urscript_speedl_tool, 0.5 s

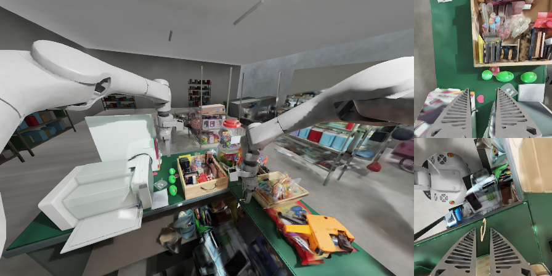R 230 548 434, 11 99 0, 0 0 100, 26. L -225 381 620, -5 99 13, 33 14 -93, 57. Base. Camera 566, 2 41 91, 100 -4 0

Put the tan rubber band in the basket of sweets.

speedl(in_tool([0.002, 0.000, 0.005, -0.01, 0.00, -0.01]), a=5) # right
rq_move(241) # right
speedl(in_tool([0.000, 0.000, 0.000, 0.00, 0.00, 0.00]), a=5) # left
rq_move(131) # left
set_base([0.000, 0.000, 0.000])
